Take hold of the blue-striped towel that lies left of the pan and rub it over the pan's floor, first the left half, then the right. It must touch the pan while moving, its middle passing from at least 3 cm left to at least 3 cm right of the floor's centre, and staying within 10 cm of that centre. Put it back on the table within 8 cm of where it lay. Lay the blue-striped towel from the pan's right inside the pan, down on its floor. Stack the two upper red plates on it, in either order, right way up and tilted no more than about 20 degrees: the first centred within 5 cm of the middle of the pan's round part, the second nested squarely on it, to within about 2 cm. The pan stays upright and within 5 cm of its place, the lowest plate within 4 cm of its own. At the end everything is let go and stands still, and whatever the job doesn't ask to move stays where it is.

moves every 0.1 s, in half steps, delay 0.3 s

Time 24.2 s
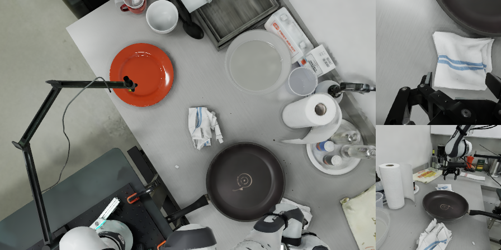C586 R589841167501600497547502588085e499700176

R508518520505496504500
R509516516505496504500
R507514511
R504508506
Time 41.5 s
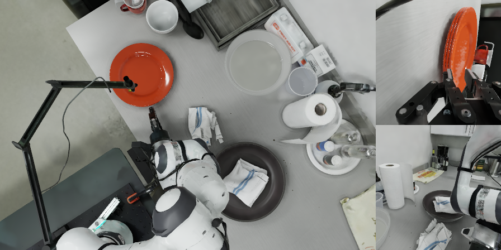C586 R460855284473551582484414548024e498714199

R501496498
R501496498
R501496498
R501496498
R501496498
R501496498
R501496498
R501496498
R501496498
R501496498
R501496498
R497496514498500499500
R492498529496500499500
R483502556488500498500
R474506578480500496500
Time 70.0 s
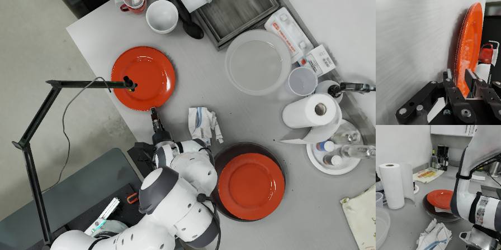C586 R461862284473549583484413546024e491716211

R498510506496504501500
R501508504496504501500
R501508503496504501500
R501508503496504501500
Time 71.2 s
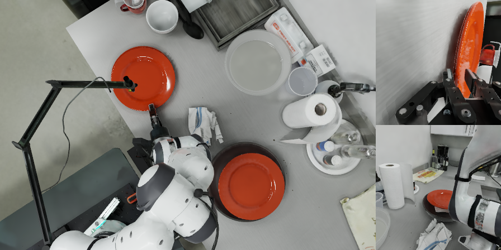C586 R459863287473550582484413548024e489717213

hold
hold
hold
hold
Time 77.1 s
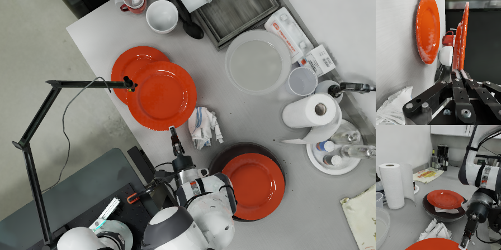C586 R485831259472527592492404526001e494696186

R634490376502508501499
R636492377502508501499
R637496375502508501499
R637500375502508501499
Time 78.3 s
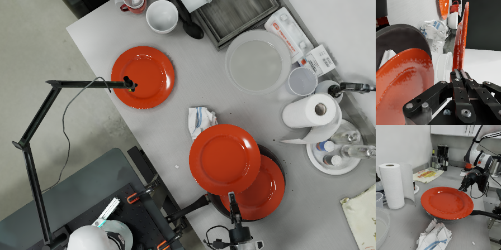C586 R539827200484528595495404527001e501702157

R595552418499500504499
R575570439496498505499
R553588463496498507499
R539596479496496507499
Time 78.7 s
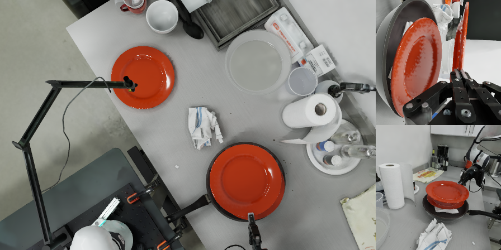C586 R553829184487528595496404528001e504710149

R527588488496496505499
R524578491
R523562493
R523550493
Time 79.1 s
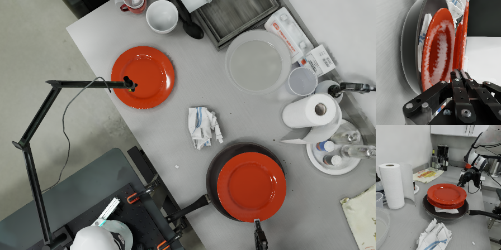C586 R559841178486531594500405531001e508722146

R525532494
R523520493
R523512495
R523510495
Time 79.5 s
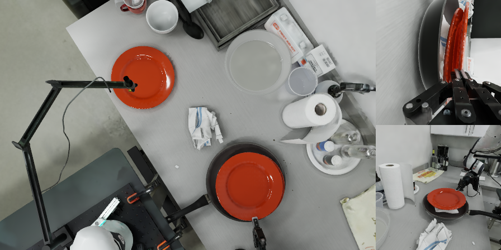C586 R559848178484531594500405532001e509729146

R520510496
R518510496
R516510497
R511508497
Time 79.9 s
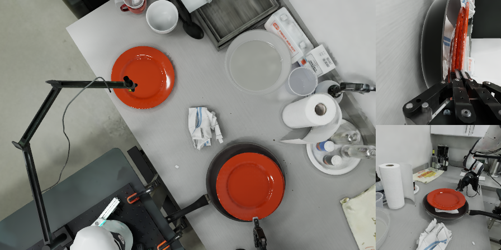C586 R560849178484531594500405532001e509731146

R504506499
R502506501
hold
hold
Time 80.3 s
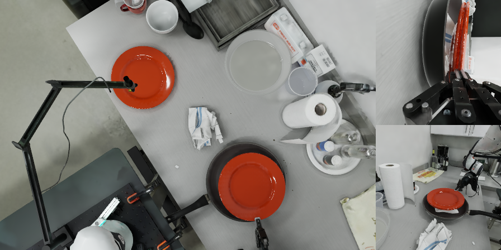C586 R562850177485531594500405531001e509732145

hold
hold
R497502501497500501514
R498502499497500501511
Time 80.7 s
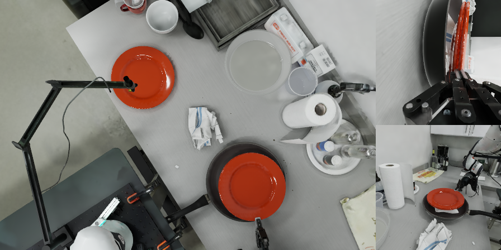C586 R562850177485531594500405531001e509733145

R498502499497500501509
hold
hold
hold
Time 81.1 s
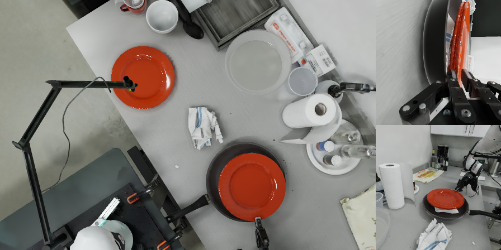C586 R562850177485531594500405531012e509733145

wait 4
R501494490
R503490478
R504484461
R508476450
R508452450496496494540
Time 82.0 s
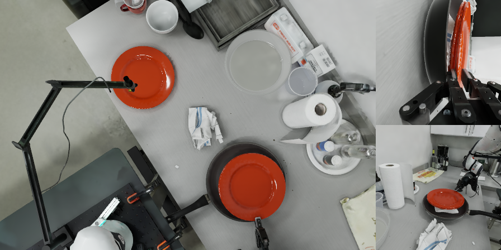C586 R562850177485531594501405532012e509733144

R505430453491492489540
R503422467489490488540
R499424478491490489540
R490446492494494492540
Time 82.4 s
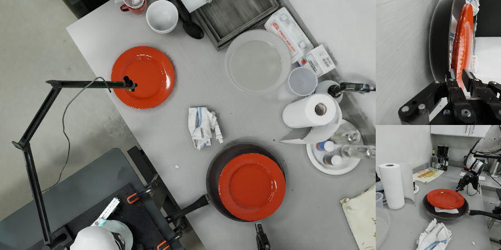C586 R563849170484536592499407537024e509731144

R485468499497496495540
R482486503501498496535
R483496501501500496526
R485498499501500496517
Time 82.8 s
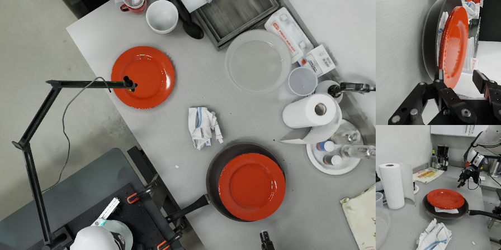C586 R565840167482541589494409541058e508724144

R488496498502500494509
R492492497
R498492499
R500492500
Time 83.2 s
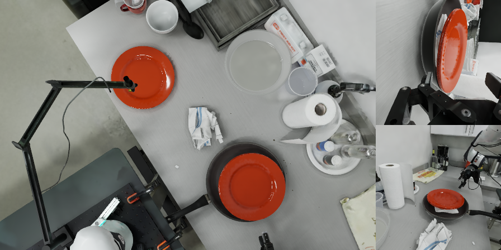C586 R564840168481541589494409540084e508723145

R502494501
hold
hold
R504504501
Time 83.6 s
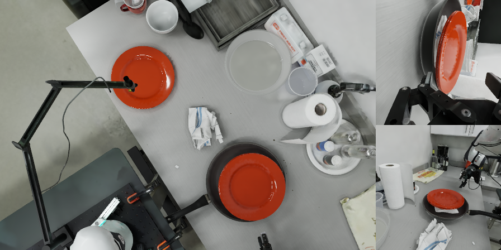C586 R563839167482541589492409540084e507722145

R504504501
R504504501
R504504501
R504504501
R504504501
R504504501
R504502501
R504502501
R502504501
R502504501
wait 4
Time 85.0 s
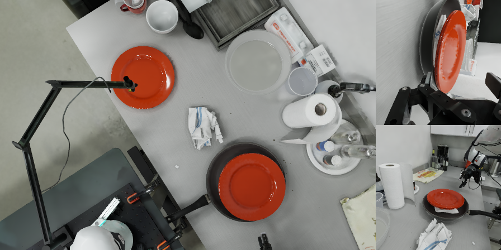C586 R563839167483541590492409540084e507721145

hold
hold
hold
hold
hold
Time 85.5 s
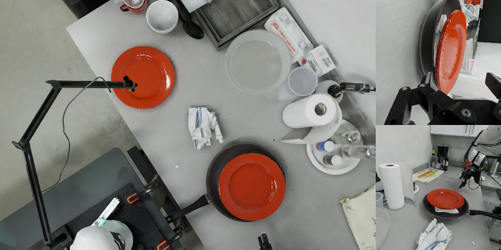C586 R563839167483541590492409540084e507721145

hold
hold
hold
hold
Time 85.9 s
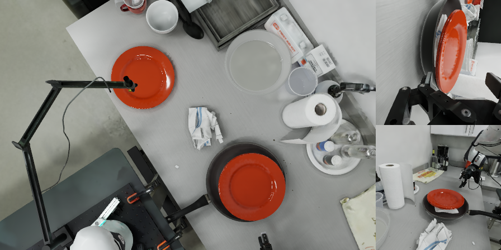C586 R563839167483541590492409540084e507722145

hold
hold
hold
hold
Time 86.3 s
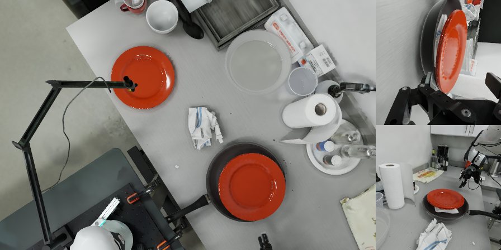C586 R563839167483541590492409540084e507722145

hold
hold
hold
hold
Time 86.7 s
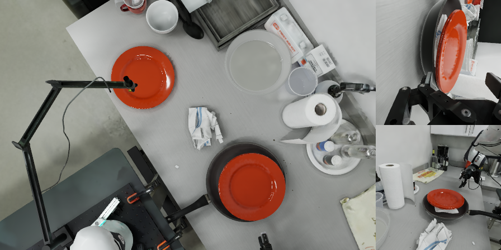C586 R563839167483541590492409540084e507722145

done
